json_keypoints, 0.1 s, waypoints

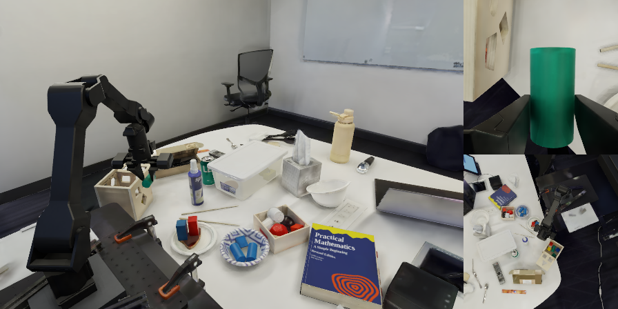R 320 287 179, 10 10 -99, 67 -74 -1, 26. Camera -28 -481 644, 63 64 -44, 70 -71 -3
{"arm": {"points": [307.9, 275.0, 297.7, 304.4, 304.7, 179.2, 335.4, 270.2, 178.7]}}

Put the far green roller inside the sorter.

{"arm": {"points": [298.1, 310.0, 304.9, 296.6, 338.5, 186.5, 324.3, 308.0, 186.0]}}
